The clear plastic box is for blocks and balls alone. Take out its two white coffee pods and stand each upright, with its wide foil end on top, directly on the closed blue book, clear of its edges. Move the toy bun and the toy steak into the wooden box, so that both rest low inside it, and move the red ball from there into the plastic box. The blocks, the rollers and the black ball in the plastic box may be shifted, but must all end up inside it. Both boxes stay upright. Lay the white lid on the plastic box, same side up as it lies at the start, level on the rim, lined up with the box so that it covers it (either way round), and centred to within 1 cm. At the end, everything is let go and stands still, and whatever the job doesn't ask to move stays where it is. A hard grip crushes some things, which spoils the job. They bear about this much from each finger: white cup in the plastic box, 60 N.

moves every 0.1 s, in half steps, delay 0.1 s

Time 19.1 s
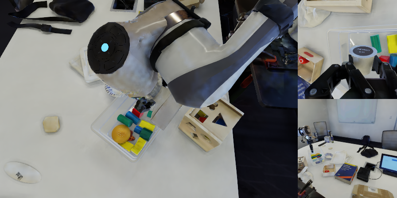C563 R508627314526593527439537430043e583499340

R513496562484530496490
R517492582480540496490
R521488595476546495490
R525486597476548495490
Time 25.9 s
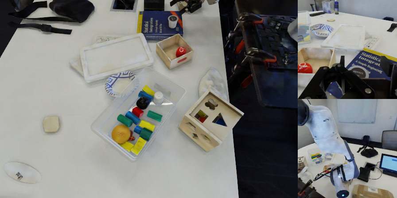C563 R530630435418528451448499586072e605498435

R506492499
hold
R498506498
R498510498
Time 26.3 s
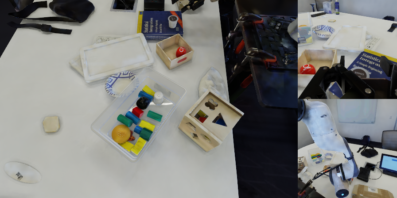C563 R531628435418528450448500586072e606496435

R496510498
R498508500
R498506502
R498506504
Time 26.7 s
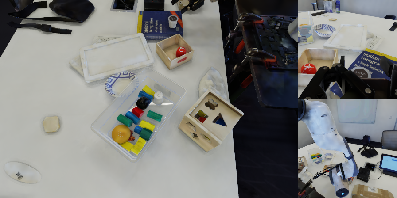C563 R531629434419529450448500585072e605495434

R498504504
R498504504
R498504504
R492500481505498492500
R487496458508498483500
R478490431511496471500
R472476408514496465500
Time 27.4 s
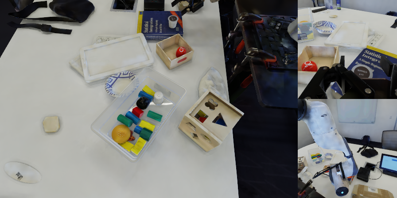C563 R530632431421536450447502585072e603493430

R476464411516496468500
R480458407516496466500
R488458410516498466500
R493462419514500469500
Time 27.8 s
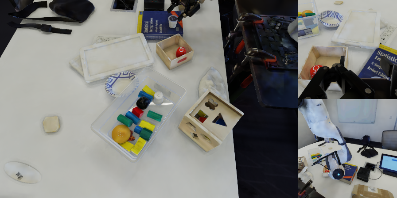C563 R525630420430551450444505583072e599486420

R494462415516500468482
R494464413516498466482
R495468419514498469484
R494468415516498470495
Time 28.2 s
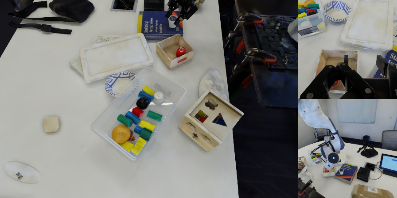C563 R522627407442567453444508582057e597478408

R496470413516496468500
R497472419516496470500
R496472415516494470500
R494474413518494468500
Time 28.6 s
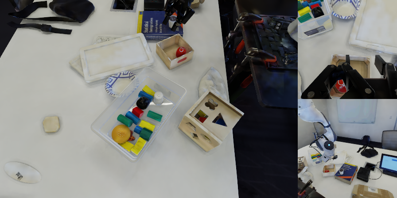C563 R518625393456580459444512582054e596473395

R495478417518494470500
R492480413521494472500
R490482410521494472500
R490484412521494474500
